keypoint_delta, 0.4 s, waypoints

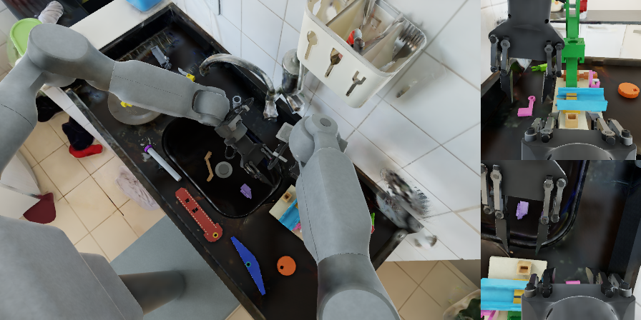R 177 814 275, 10 99 14, 53 -17 83, 51. L 105 822 235, 66 49 -56, -65 0 -76, 42. Camera 1080, 0 94 34, 100 0 0

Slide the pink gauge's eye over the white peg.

R547550497484498513488502499 L502500501494500495501500502
